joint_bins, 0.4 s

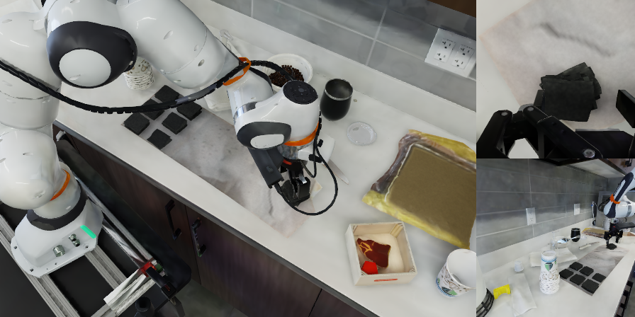R joints -26 22 -8 -126 2 150 -13, 465 -316 46, 1 -4 -100, 38 92 -3, 77. Camera -50 -661 1043, 39 41 -82, 72 -69 0

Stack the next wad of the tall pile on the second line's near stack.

127 134 127 134 130 128 131 230
